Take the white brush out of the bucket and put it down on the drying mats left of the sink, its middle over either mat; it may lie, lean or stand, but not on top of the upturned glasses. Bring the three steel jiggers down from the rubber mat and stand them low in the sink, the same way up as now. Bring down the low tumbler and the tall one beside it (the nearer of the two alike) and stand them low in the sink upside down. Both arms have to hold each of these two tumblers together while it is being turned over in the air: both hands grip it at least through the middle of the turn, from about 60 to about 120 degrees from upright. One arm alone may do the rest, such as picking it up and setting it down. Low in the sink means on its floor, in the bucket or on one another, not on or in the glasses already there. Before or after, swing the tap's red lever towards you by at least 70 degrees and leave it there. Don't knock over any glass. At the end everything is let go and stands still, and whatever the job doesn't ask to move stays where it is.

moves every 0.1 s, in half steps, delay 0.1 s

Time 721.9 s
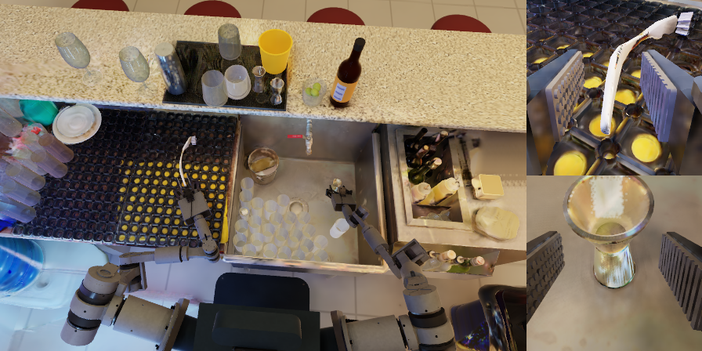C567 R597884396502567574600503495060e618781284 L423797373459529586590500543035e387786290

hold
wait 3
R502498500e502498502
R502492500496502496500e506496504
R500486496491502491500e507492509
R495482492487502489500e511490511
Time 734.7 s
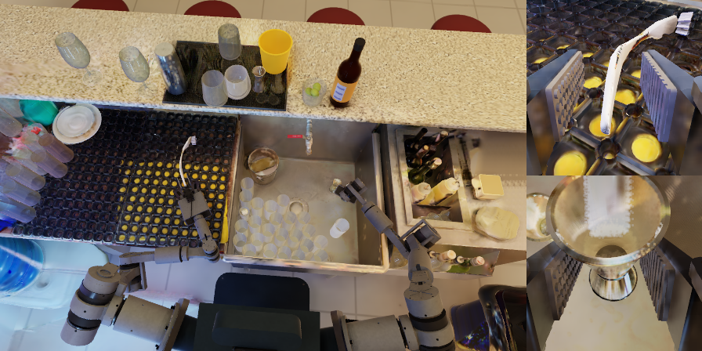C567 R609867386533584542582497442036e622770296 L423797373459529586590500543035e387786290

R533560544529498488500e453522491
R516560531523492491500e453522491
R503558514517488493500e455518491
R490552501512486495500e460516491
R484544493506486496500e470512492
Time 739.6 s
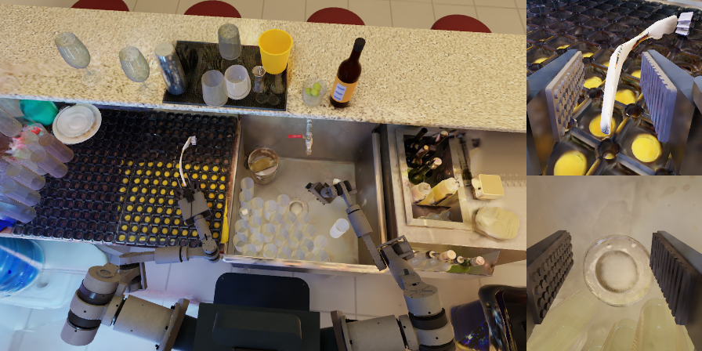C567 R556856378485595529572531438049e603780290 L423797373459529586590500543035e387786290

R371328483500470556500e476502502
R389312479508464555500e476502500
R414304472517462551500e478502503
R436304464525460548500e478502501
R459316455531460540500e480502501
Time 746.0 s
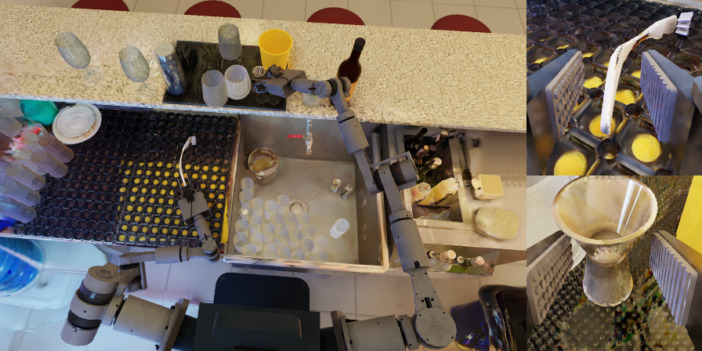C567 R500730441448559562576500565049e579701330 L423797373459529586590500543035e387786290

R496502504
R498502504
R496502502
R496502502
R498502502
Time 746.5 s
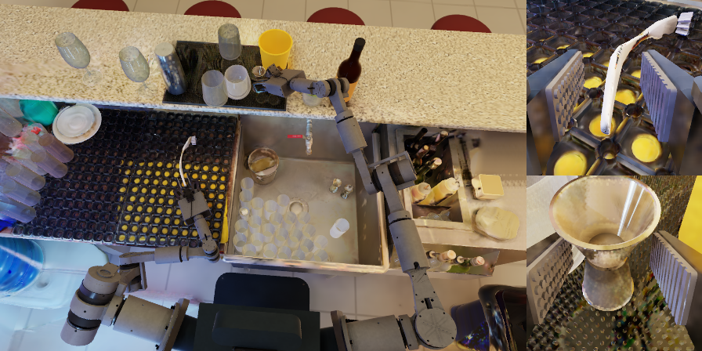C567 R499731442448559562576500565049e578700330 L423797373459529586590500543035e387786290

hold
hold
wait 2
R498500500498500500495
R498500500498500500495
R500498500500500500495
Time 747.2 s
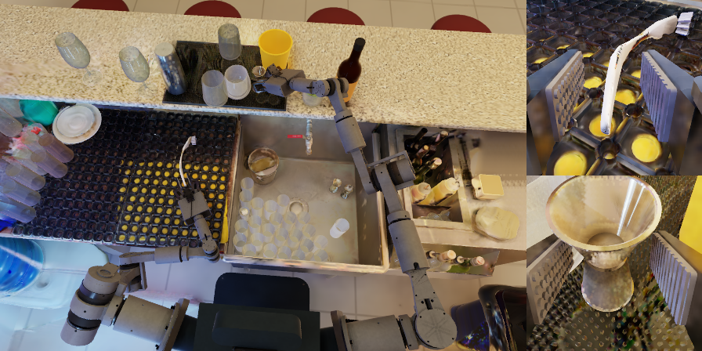C567 R499731442448559561576500564044e577699329 L423797373459529586590500543035e387786290

R502500500500500500490
R500500500500500500490
R500502500500500500490
R500500500500500500490
R500500500500500500495
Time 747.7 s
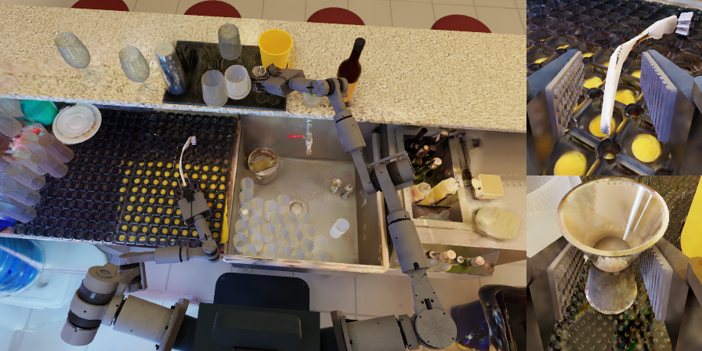C567 R498730442448559562576500565034e577699329 L423797373459529586590500543035e387786290

R500500500500500500495
R502492498500500500495
R502484496500500500505
R507482492
R509480491
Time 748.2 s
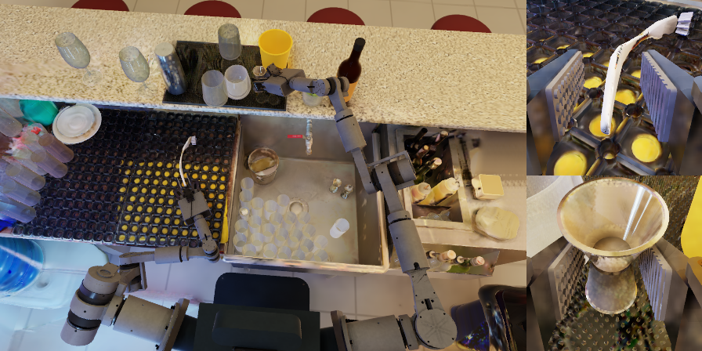C567 R499728441448559561576501565034e578699330 L423797373459529586590500543035e387786290

R513478489
R515482487
R509488493
R504496500
hold
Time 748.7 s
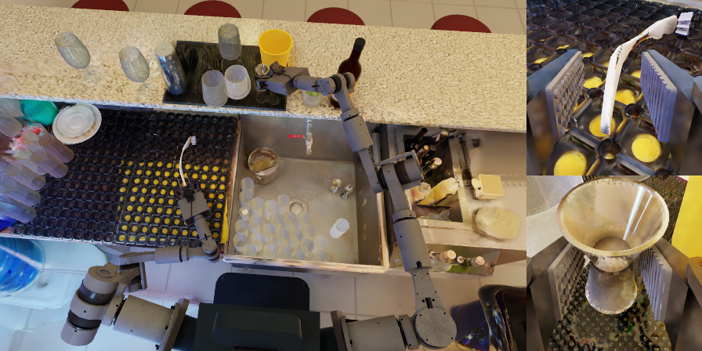C567 R501724439448559561576500565034e583700330 L423797373459529586590500543035e387786290

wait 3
R498498496e502500500
R495494482e508502501
R490488465498498498500e514504503
R487488449496498494500e516504501
R486492433497498492500e524506502
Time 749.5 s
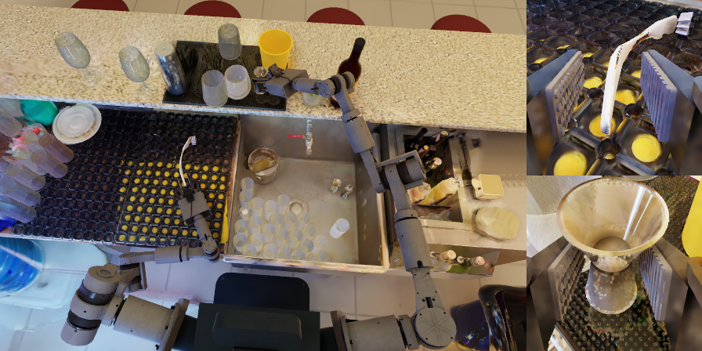C567 R499722432448561560576501565034e586701331 L423797373459529586590500543035e387786290

R489500419497498490500e534510502
R496514412497500490500e536512502
R502524406497502488500e538514503
R510536406497502486500e536512500
R514536415499502488500e532510500
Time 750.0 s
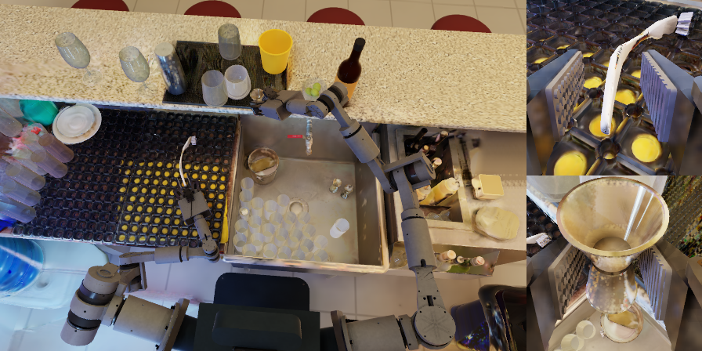C567 R498726408455568557576496565034e593703331 L423797373459529586590500543035e387786290

R519536427499502490500e528508500
R518530443499502492500e522506499
R512518467500500494500e512502499
R505506488e504500500
hold
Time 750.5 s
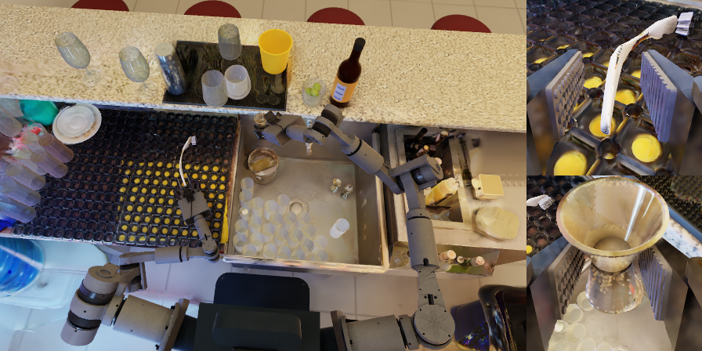C567 R502734395461572557576491564034e598705331 L423797373459529586590500543035e387786290

hold
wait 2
R501522508498504500500e498514500
R508584531496514502500e496552498
R517664547494522504500e499600490
R527736542492528503500e501640478
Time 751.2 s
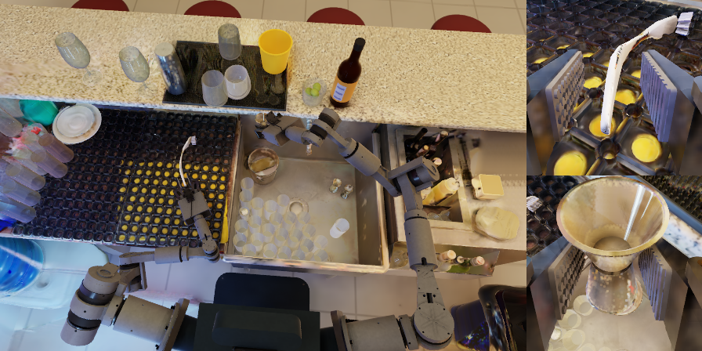C567 R503744401463571560581493558034e598713330 L423797373459529586590500543035e387786290

R535778522490528503500e501662460
R535794486490524501500e500668442
R531782454492520501500e501656428
R521746429494512502500e501634422
R513686427494506502500e501602430
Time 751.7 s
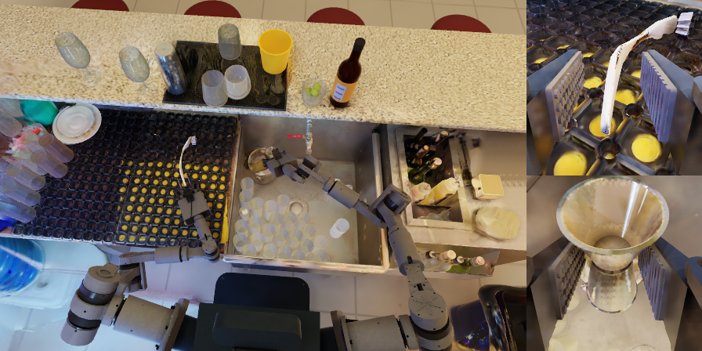C567 R512819399476574563592497538034e598751318 L423797373459529586590500543035e387786290

R506612446e499560454
R502544476e499522482
R498508494
hold
hold
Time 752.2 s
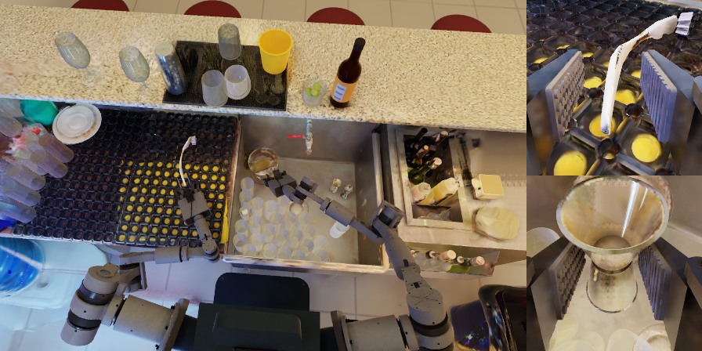C567 R513833392477576561593499537034e598763309 L423797373459529586590500543035e387786290

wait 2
R509506509502504500500e500504496
R540524533506514502500e505514488
R578548557510524505500e514526477
R616574566512530505500e518536467
R646594560514532505500e525542458
R668614537512530501500e527546450
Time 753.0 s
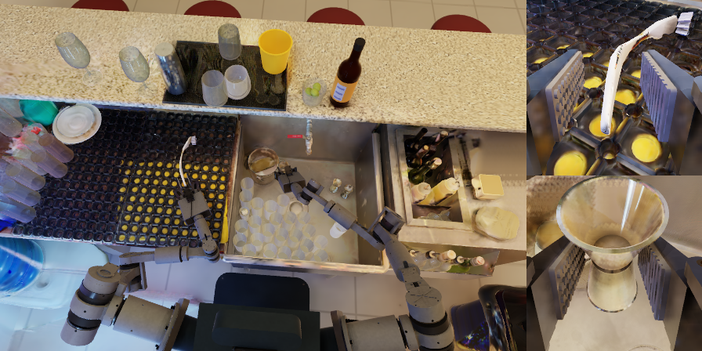C567 R530843405485568572598501520034e600768304 L423797373459529586590500543035e387786290

R676628508508524499500e528546446
R668634479504518498500e526542446
R653632454498514496500e524538447
R624618440496508496500e517530453
R594594442494504498500e515522463
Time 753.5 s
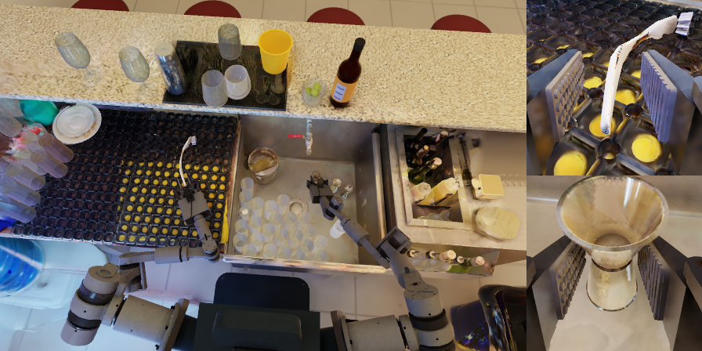C567 R575878401500564577600499501033e607778291 L423797373459529586590500543035e387786290

R555556460e512514477
R521522481e505506490
R504504496
hold
hold
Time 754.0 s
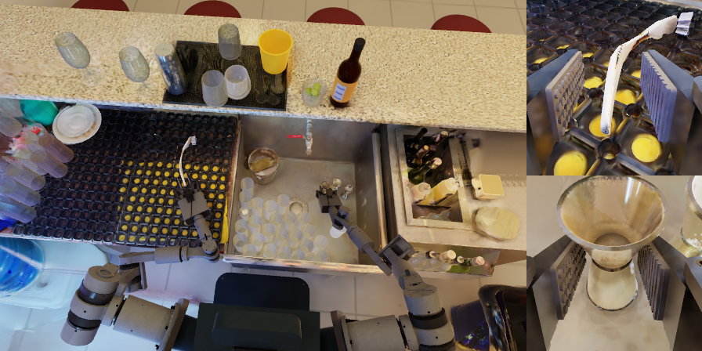C567 R582885396501566575600498500033e608781287 L423797373459529586590500543035e387786290

hold
R500508500
R500516500
R498514500
R496510500
R500508500
R500508500
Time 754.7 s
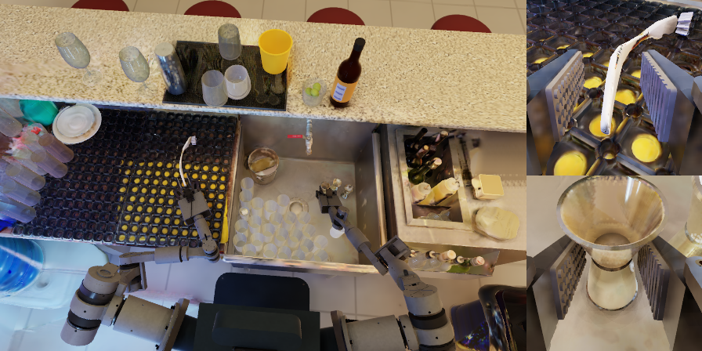C567 R582888396501566575600498501033e604781287 L423797373459529586590500543035e387786290

R500504500
R498502500498502502518
R498500500498502502518
R498498500500500500515
hold
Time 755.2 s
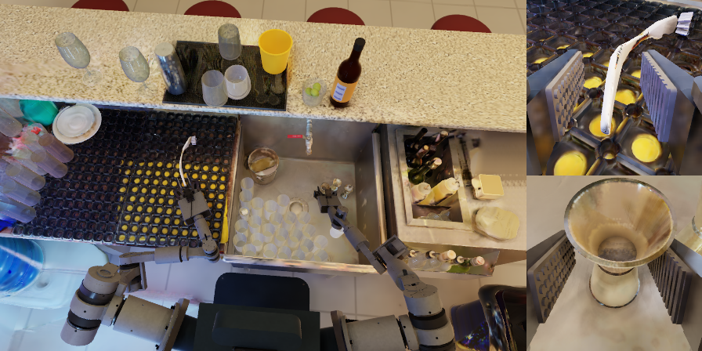C567 R582889396501566575600500499048e603781288 L423797373459529586590500543035e387786290

hold
hold
hold
R500494494
R501488488
R501488482
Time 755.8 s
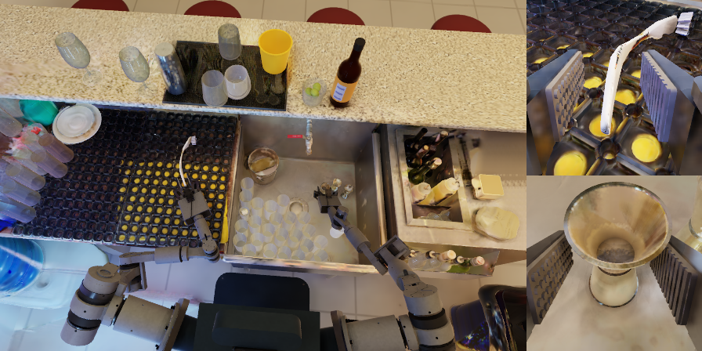C567 R582887395501566575600499499049e606781287 L423797373459529586590500543035e387786290

R501488482
R501486484500498500532
R501486484500498500532
R503492490500500498524
R500500496500500500507
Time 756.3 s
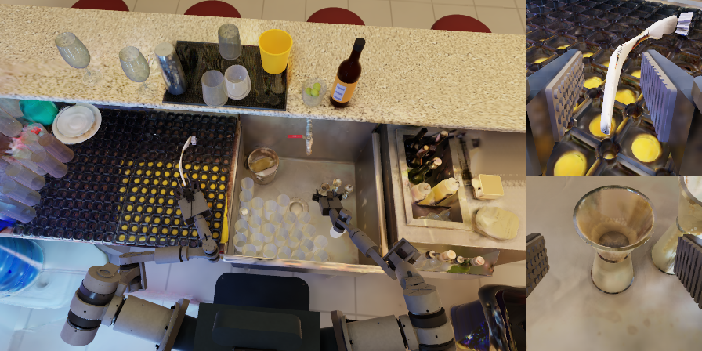C567 R582884392501566575600499500077e613782283 L423797373459529586590500543035e387786290

hold
hold
hold
hold
L504496506e501498508
L516484525498502502500e514490527
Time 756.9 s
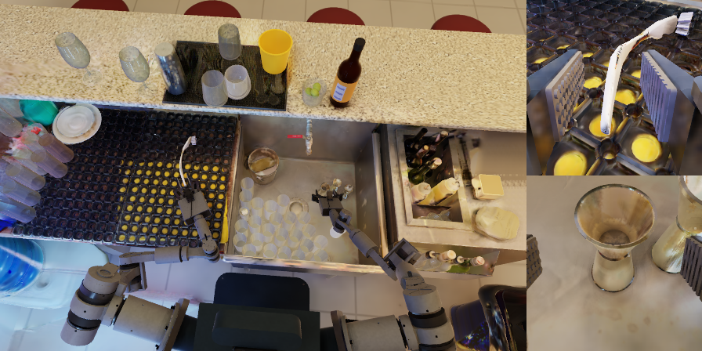C567 R582884392501566575600499500080e614782283 L423796374459529586590500543035e389785293

L533464550e530480554
L549444573498502502500e547466579
L564422587496504502500e562450596
L578402593494508502500e571434605
L590382592494510502500e581416608
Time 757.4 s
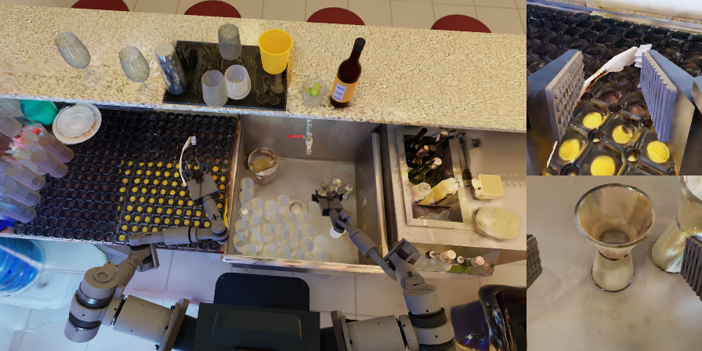C567 R582884392501566575600499500080e614782283 L435784390461532586592505540035e398777308

L599364583494510500500e587400604
L608352569492514499500e592384594
L611344554492516499500e589376580
L608342535494518500500e584372564
L601350517494518500500e575376547
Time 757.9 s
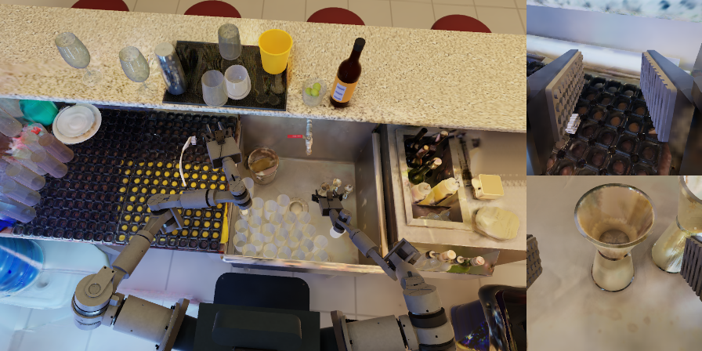C567 R582884392501566575600499500080e614782283 L463746408472540587596510526035e421748332

L588364502494518500500e564386532
L575384493496516502500e553402520
L555412490498512502500e537426511
L533446492498508500500e522456505
L512478497e508484501
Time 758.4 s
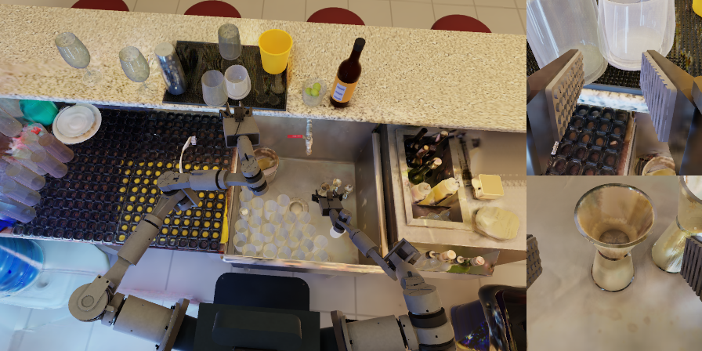C567 R582884392501566575600499500080e614782283 L480720407482544588598512514035e433726338

L502496498
hold
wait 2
L499500508498500502500e500496502
L500496528490504503500e500480506
L501492552480508505500e497460510
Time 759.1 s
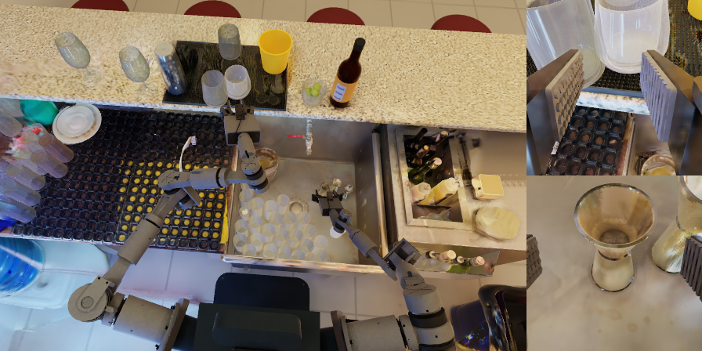C567 R582884392501566575600499500080e614782283 L480720408483546587598513513035e434723338

L502488566472512502500e499444512
L505484569468516496500e497432512
L512478563469520490500e495428510
L518474553471522484500e495428508
L523474540475520480500e496436504
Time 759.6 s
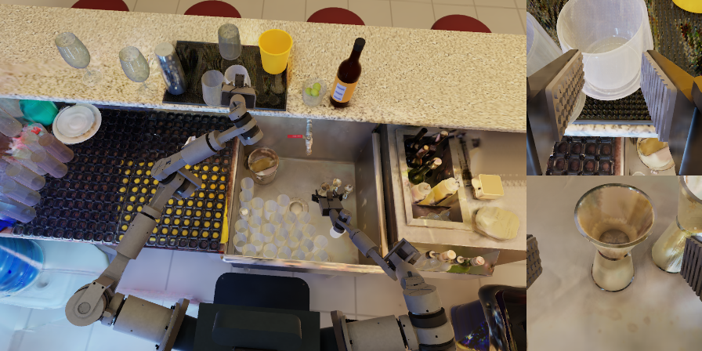C567 R582884392501566575600499500080e614782283 L484717426500570571599510490035e434708341

L520476525483516483500e496450502
L513482513491510489500e498470500
L506492504496504496500e500488500
hold
hold
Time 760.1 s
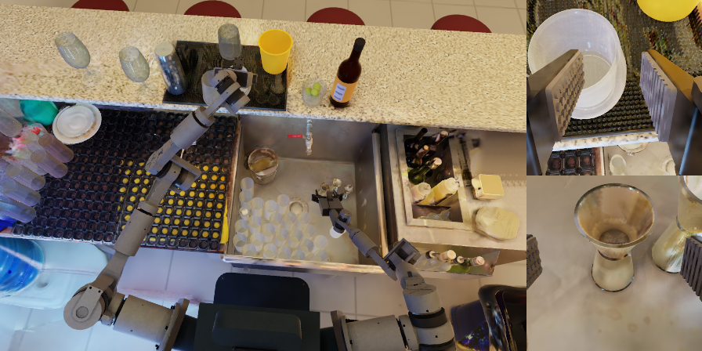C567 R582884392501566575600499500080e614782283 L487714430511575565598501482035e434699341

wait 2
L505514514e504502498
L513546545e516508495
L514572563e525514490
L509564549e523512491
L503530520e510506497
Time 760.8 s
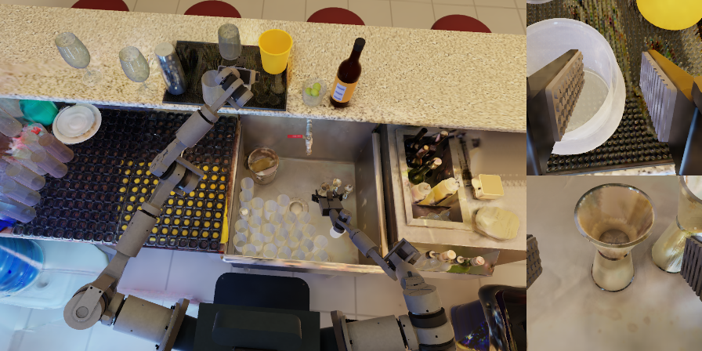C567 R582884392501566575600499500080e614782283 L489724439512575564598500482035e436700340

L500508502
hold
hold
hold
hold
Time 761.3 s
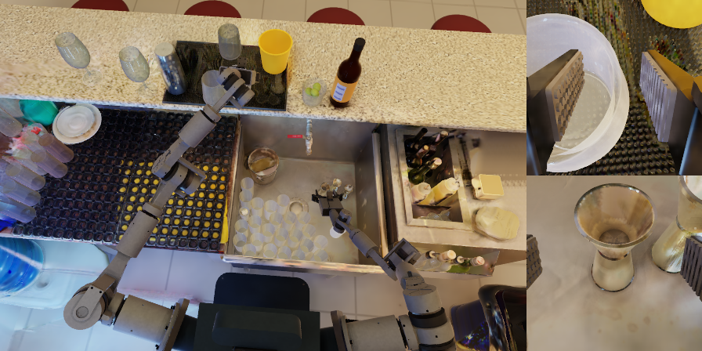C567 R582884392501566575600499500080e614782283 L489726441512576564598500482035e437701340

L500500500500500500465
L500500500500500500465
L500500500500500500476
L500500500500500500493
L500500500500500500493
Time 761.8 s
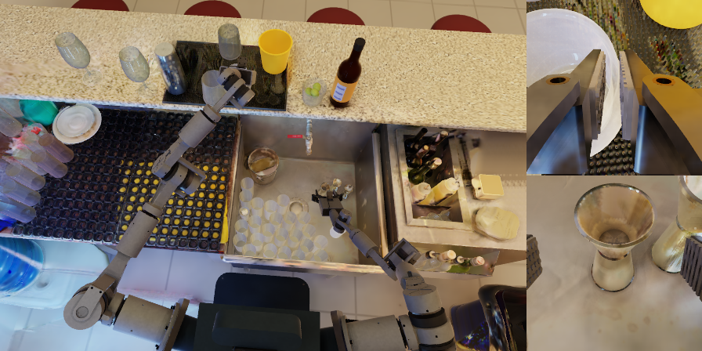C567 R582884392501566575600499500080e614782283 L489726441512575565598500481008e438701340

L500500500500500500493
L500492500
L500484498
L500480496
L500480496
L500486498
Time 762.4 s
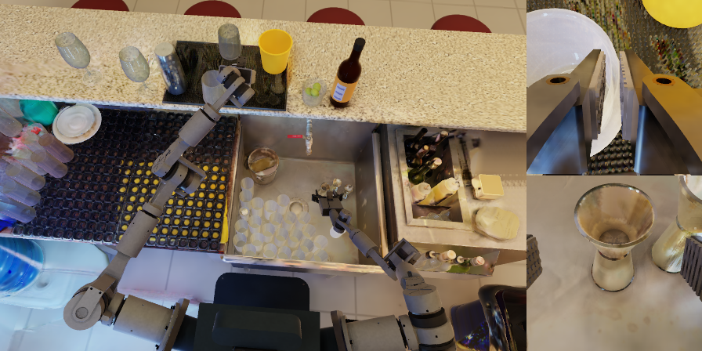C567 R582884392501566575600499500080e614782283 L489724440511576564598500482008e438699340

L500494500
hold
hold
L502496498500500498493e498498500
L507492492497496492493e498494500
L511488485493490485493e498488500
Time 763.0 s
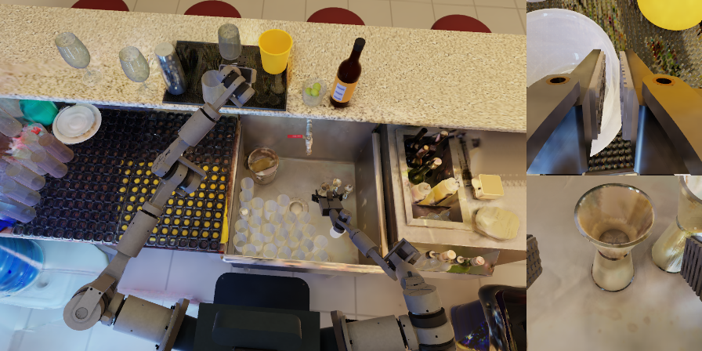C567 R582884392501566575600499500080e614782283 L490723439512576564598499483008e438698339

L516482477491486479493e496482500
L520476469488482475493e494478502
L523470463486480471493e494472500
L525464456484478469493e492470499
L525464450480476469493e492466497
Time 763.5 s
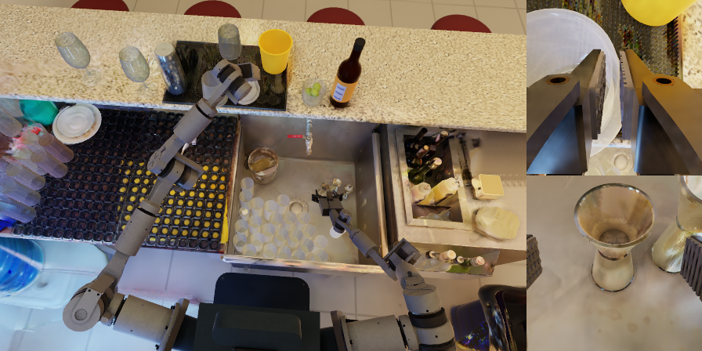C567 R582884392501566575600499500080e614782283 L496717429522580556596472503008e436692339

L526462448478474468493e492462497
L526458446478474470493e492462495
L522460443478474472493e490464495
L520462441478476474493e490468497
L518466445478478476493e490470495
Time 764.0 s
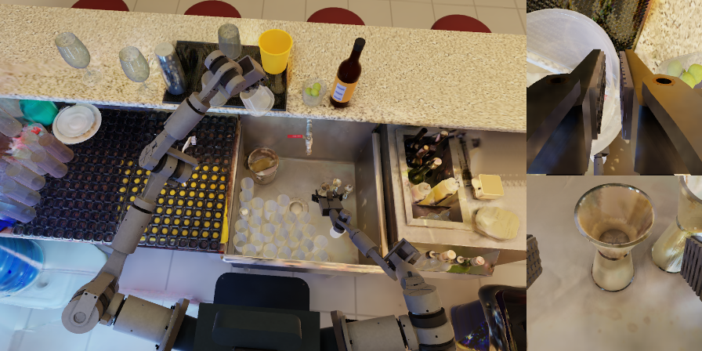C567 R582884392501566575600499500080e614782283 L502707414532584544581451533008e434684339

L515468449479480481493e492472495
L511472455481482485493e494474496
L509476460485486487493e494480496
L506482470489490491493e494486498
L503490484492494495493e498490498
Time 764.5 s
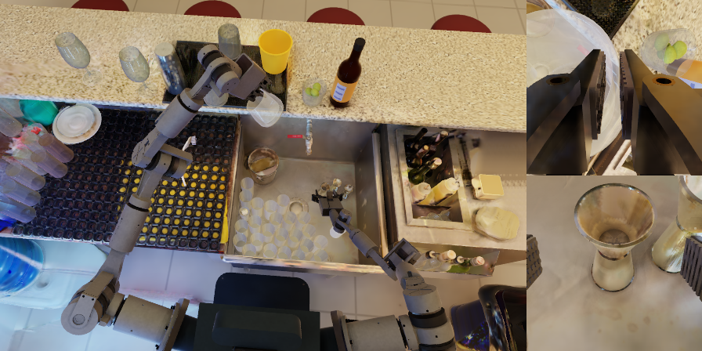C567 R582884392501566575600499500080e614782283 L505702403537586536568448552008e432679338

L500496496e498496500
hold
hold
hold
hold
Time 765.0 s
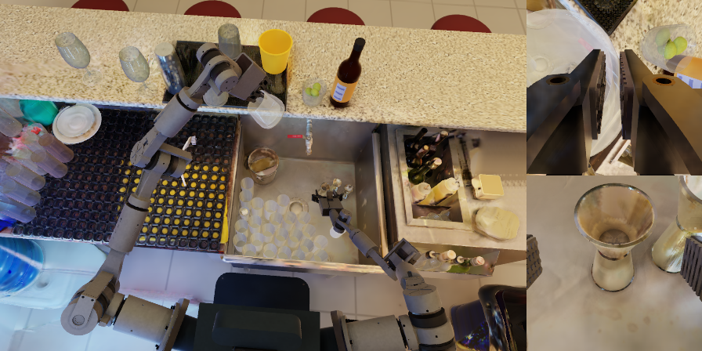C567 R582884392501566575600499500080e614782283 L505701402537586535567449554008e432677338

R500498500500502500500e498502498
R500498500500506506500e500502498
R496498498497512514500e502500500
R496494500495518520500e502500500
R492492499494522524500e502500500
R490492499492528530500e502498502
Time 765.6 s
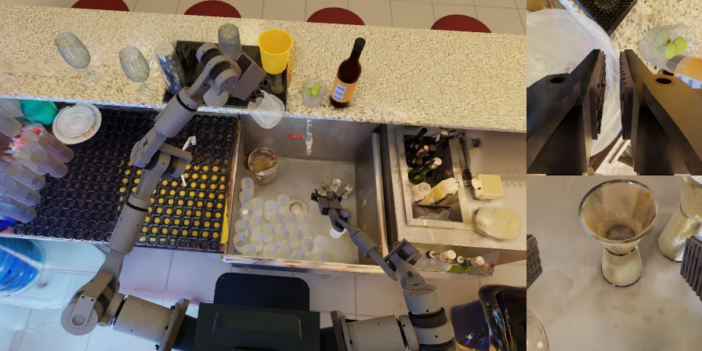C567 R580883391501569573598512487080e614782283 L505701402537586535567449554008e432677338

R484490497492532536500e504498502
R478486497489534539500e506498500
R470484496487534543500e506498500
R462478495487536545500e506498500
R456474495485536549500e506498500
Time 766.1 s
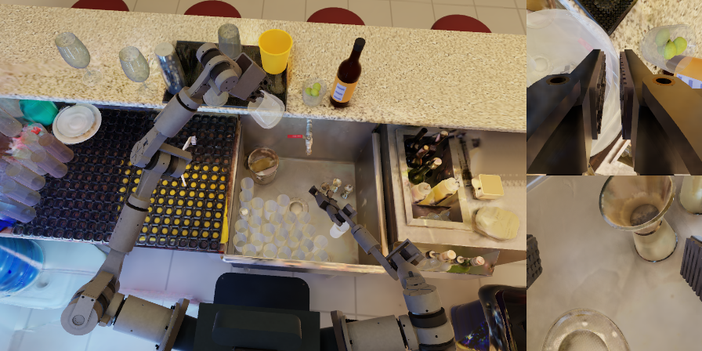C567 R573880389495576565578544455080e615782283 L505701402537586535567449554008e432677338

R446468494483534551500e508498501
R440460496482534553500e508498501
R432450495482532555500e508498501
R430442495480530555500e508498501
R428434495480526555500e506498500
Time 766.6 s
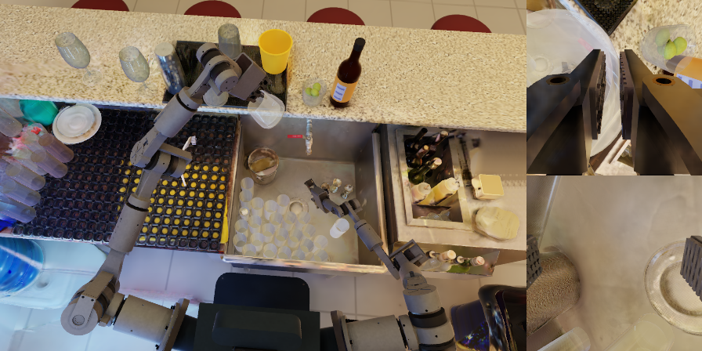C567 R556869387474579555531561427080e617781284 L505701402537586535567449554008e432677338

R426424497480522555500e506498500
R428418497480520553500e506498502
R432412497481518551500e506498502
R436408498483514547500e506498500
R444408498485510543500e506498500
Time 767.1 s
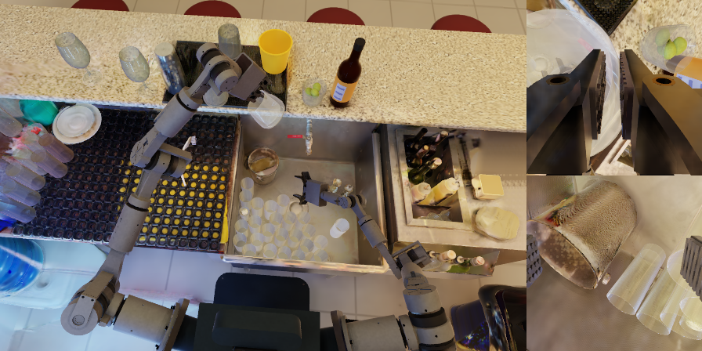C567 R538849386449571549491552415080e619781284 L505701402537586535567449554008e432677338

R450412497485508541500e506498500
R460418495488506535500e504498500
R468428496490504529500e504500500
R474440496490502523500e502500500
R482456497493502518500e502500500
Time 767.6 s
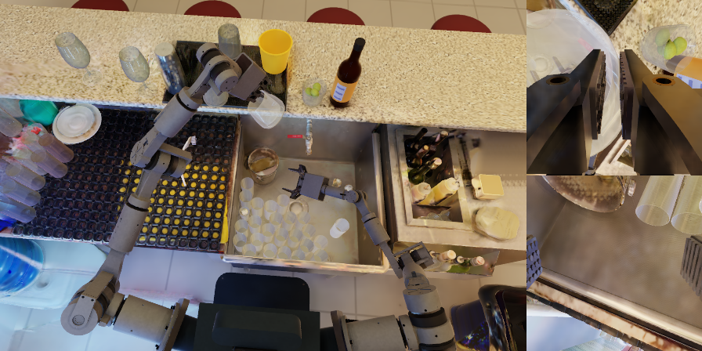C567 R526827385430555544470534411080e620780284 L505701402537586535567449554008e432677338

R492472499497502510500e502500500
R498490498e502500500
hold
hold
hold
